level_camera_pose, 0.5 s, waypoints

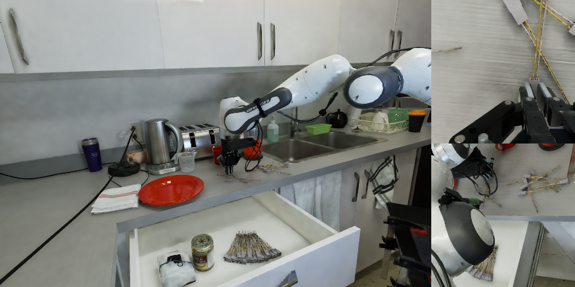R 38 369 909, -5 100 6, -88 -2 -47, 11. Camera 383, -2 24 97, 100 7 0
R509592477495600506412498453011

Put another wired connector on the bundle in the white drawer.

R509577477495600506412498453000
